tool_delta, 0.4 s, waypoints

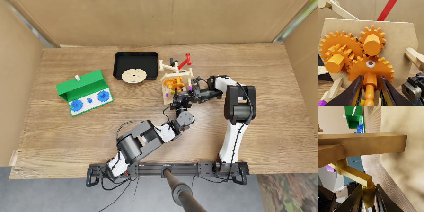R 123 830 336, -97 23 -8, 23 97 2, 15. L 87 730 336, -9 0 100, 100 -4 9, 23. Camera 893, -1 94 33, 100 1 0

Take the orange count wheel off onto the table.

R500500499500501500485 L498499501500500499484
